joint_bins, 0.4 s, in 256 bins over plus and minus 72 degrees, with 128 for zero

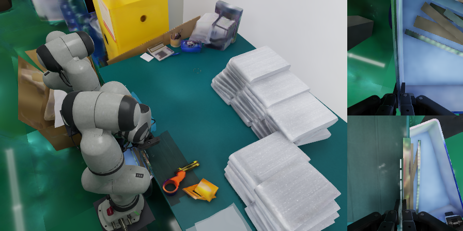R joints 57 0 -5 -168 18 165 125, 192 -92 27, -11 0 -99, -99 2 11, 7. L joints -77 24 -4 -151 -79 164 -22, 53 -6 -54, -27 -9 -96, 32 -95 0, 6. Camera 28 -723 1190, 30 51 -81, 86 -51 0

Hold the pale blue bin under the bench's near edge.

128 128 128 128 128 128 128 0 128 128 128 127 126 128 130 0
